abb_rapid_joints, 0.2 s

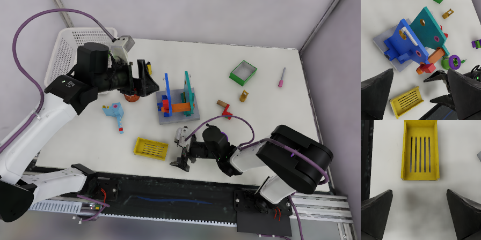R joints 53 94 18 51 -28 -13, 154 17 33, 12 92 -37, 99 -12 1, 85. L joints -23 67 64 -30 18 -19, 291 116 261, 63 -60 -49, -42 -79 44, 84. Camera -122 -14 829, 46 2 -89, 7 -100 1
T_ROB_R: MoveAbsJ [52.9,94.0,18.2,51.0,-27.5,-12.7], vmax, fine, tool0;
T_ROB_R: g_MoveTo 84.8;
T_ROB_L: MoveAbsJ [-22.7,66.7,63.6,-29.5,18.0,-18.9], vmax, fine, tool0;
T_ROB_L: g_MoveTo 83.6;

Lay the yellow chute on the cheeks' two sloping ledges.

T_ROB_R: MoveAbsJ [52.9,94.0,18.2,51.1,-27.5,-12.7], vmax, fine, tool0;
T_ROB_R: g_MoveTo 85.3;
T_ROB_L: MoveAbsJ [-22.7,66.9,64.0,-30.1,17.6,-18.6], vmax, fine, tool0;
T_ROB_L: g_MoveTo 85.0;
